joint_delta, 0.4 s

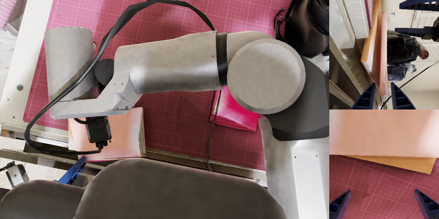R joints -109 -8 88 -88 91 -70 -8, 261 147 57, 8 3 -100, -39 92 0, 85. L joints 48 38 -35 -94 5 -62 8, 102 150 13, 87 -49 0, 0 0 100, 20. Camera 141 5 840, 14 -1 -99, 19 -98 4

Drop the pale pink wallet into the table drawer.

R500500500500500500500499 L491503501489499516497480
